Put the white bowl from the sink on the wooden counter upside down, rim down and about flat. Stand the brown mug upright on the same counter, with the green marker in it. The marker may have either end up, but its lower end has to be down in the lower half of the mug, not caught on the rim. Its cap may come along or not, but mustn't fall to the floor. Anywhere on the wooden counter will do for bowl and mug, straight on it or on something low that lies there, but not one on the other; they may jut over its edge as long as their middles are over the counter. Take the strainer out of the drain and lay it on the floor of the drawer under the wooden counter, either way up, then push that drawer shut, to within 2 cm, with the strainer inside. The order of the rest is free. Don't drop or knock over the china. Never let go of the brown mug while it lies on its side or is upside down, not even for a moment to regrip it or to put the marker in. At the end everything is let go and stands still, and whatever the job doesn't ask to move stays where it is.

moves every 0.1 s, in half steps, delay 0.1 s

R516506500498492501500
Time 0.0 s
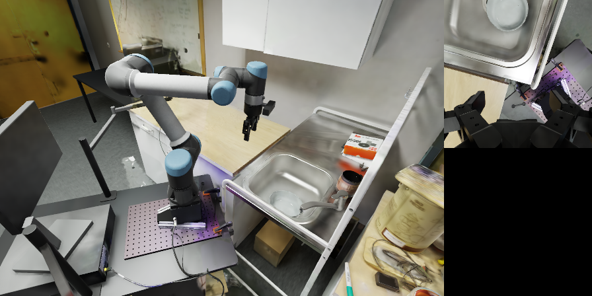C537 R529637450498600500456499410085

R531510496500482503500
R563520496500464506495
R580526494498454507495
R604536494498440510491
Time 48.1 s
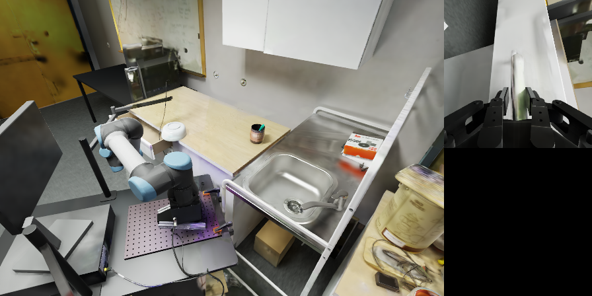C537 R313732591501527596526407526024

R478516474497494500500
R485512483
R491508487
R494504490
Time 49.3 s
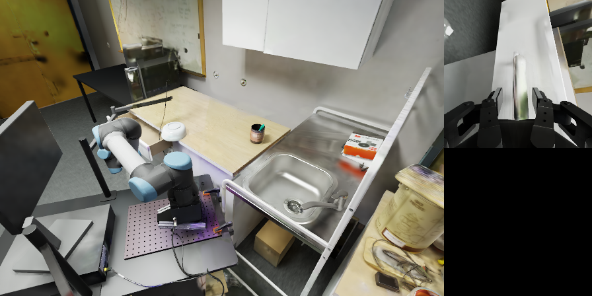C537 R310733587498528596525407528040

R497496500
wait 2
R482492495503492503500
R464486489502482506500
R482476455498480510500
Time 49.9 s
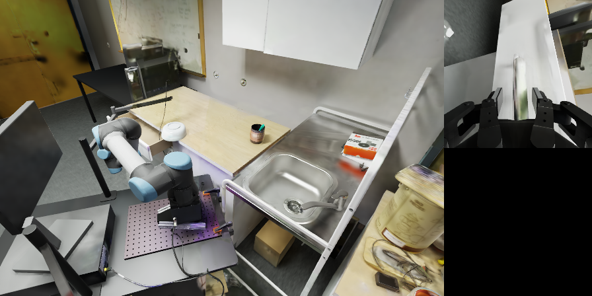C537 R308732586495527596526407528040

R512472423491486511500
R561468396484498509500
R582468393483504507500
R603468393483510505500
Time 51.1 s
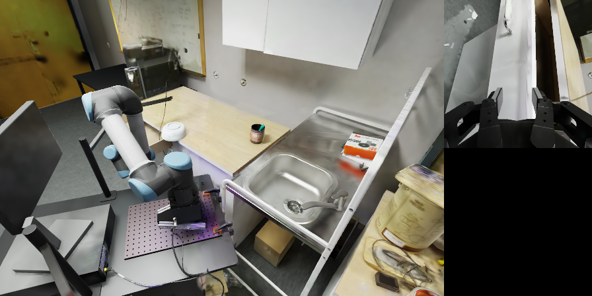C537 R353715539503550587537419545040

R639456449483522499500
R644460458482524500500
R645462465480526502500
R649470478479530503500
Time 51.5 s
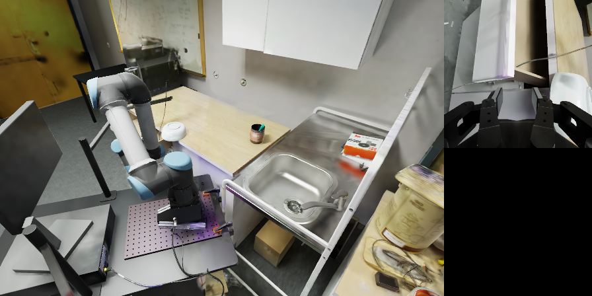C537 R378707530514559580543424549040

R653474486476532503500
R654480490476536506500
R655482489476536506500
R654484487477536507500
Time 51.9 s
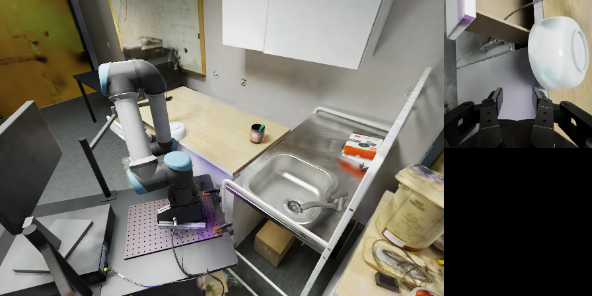C537 R405702527527570566554432549040

R654484484478536506500
R653484480480536507500
R653484477481536506500
R652484473481534506500
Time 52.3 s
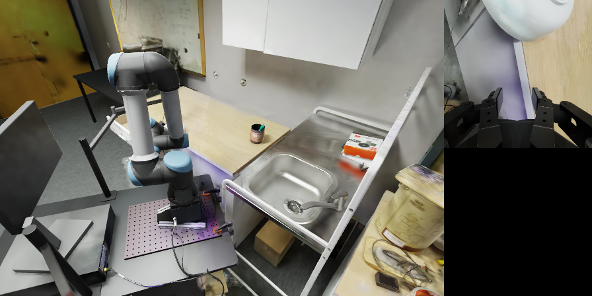C537 R433699524537579549568441544040

R651482471483534505500
R648482466484534506500
R650484462487534506500
R647490456485534508500
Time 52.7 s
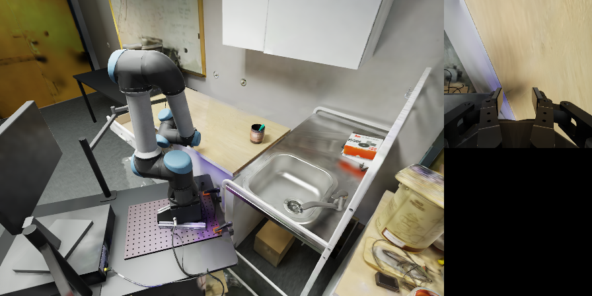C537 R459696519543585532578448535040

R648494453485534508500
R644498448487534509500
R645498447488534511500
R643502444489532512500
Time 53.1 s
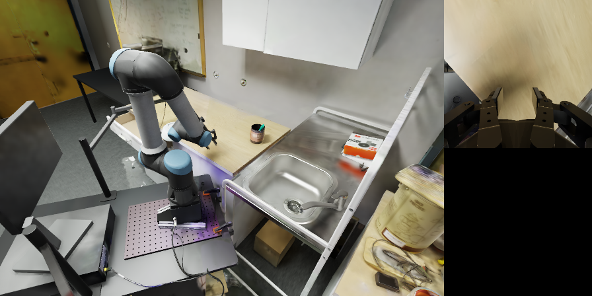C537 R482695512543589517586454523040

R643502441489530512500
R639506437492528512500
R639508434492528512500
R638510432495528515500
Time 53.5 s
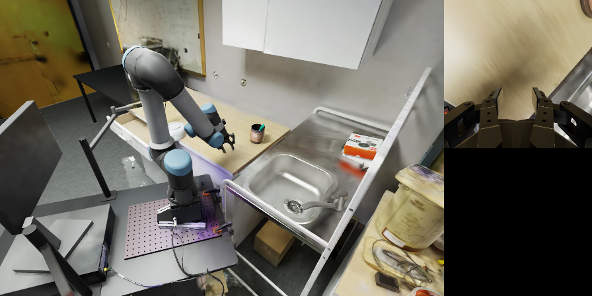C537 R511695500538593502592462507040

R638508432495528515500
R636504431498526515500
R635502429499524514500
R635500427500524516500
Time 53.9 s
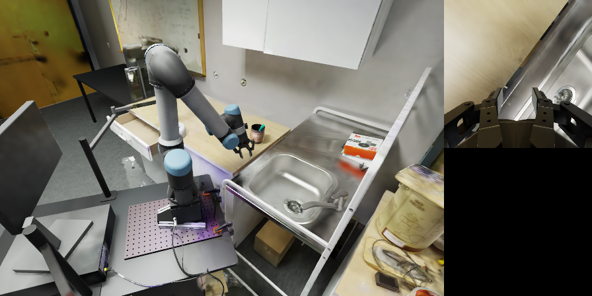C537 R535696488529596494595471492040

R634498425502522517500
R632494424505522517500
R631492425506522516500
R631492422506522516500
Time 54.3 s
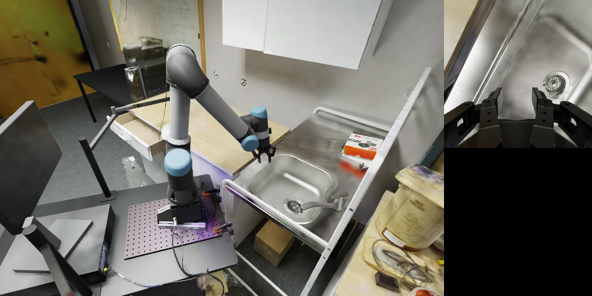C537 R559695475518598493596481478040

R630494421506520516500
R625510415508520515500
R619526411508520515500
R602562413509518513500
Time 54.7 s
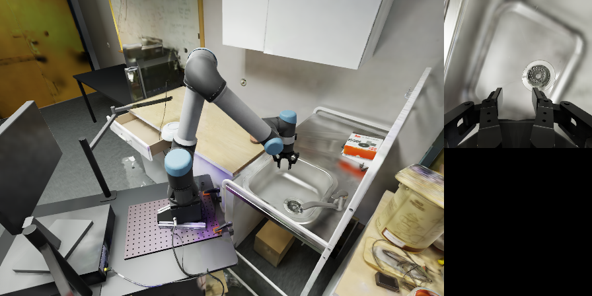C537 R582695461508600495593491466040

R592586419508516512500
R562620437507512508500
R546632452504508507500
R517626471503504503500
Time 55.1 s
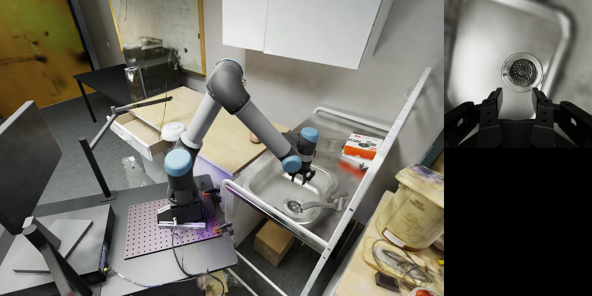C537 R596707449502600499591498458040

R507610481
R496580490
R495564494
R495534497
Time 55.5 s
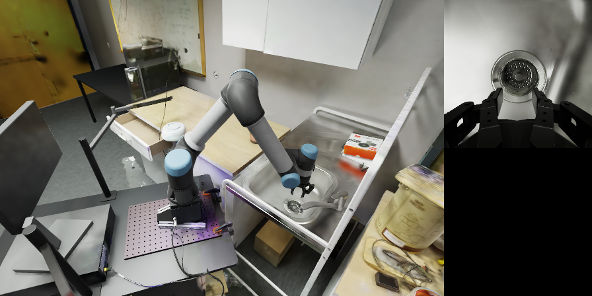C537 R598728446501600500590499456040

R496518495
R496506495
R496506495
R497504497
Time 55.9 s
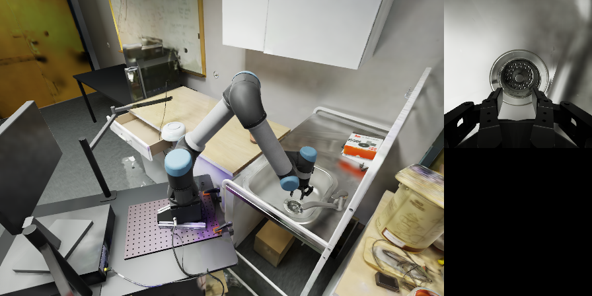C537 R598731445501600500590499456040

hold
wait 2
R503518500
R504538502
R508562501
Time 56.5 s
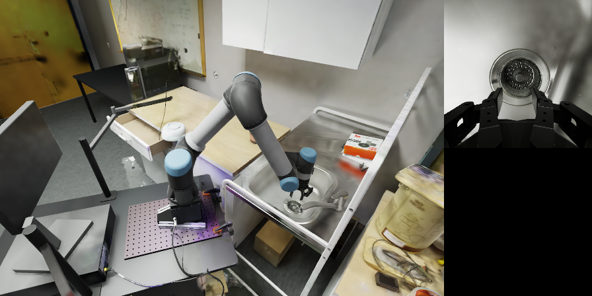C537 R598732445501600500590500456040

R511572501
R510564502
R507550502
R504536502
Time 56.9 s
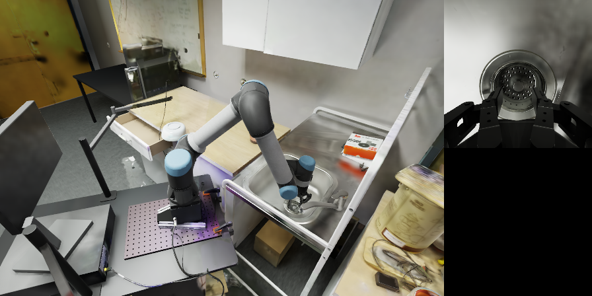C537 R599745445500600500590500456040

R504536502
R504532502
R504528502
R506516500
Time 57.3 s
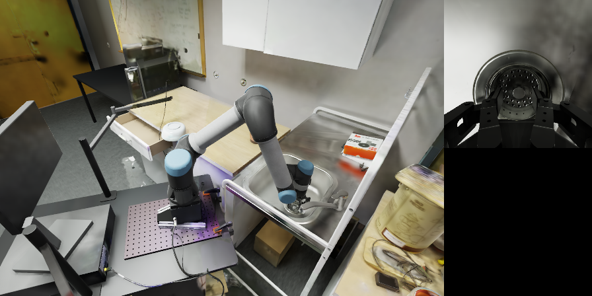C537 R599752445500600500590500456040

R506506500
R507498502
R504498502
R504498502
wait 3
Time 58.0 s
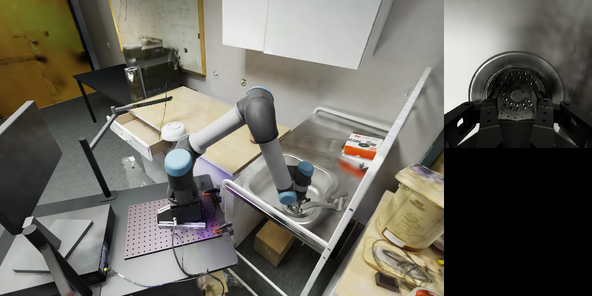C537 R599753445500600500590500456040

hold
R501500502500500500460
R500500500500502500460
R500500500501502502461
R498500501501500502477
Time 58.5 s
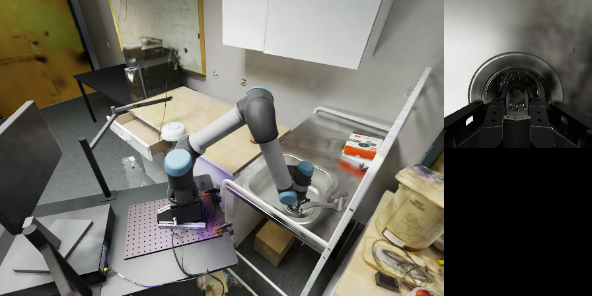C537 R600753445501600500590500455020

R498500501498500501484
R499500498498500501484
R499500498500500500484
hold
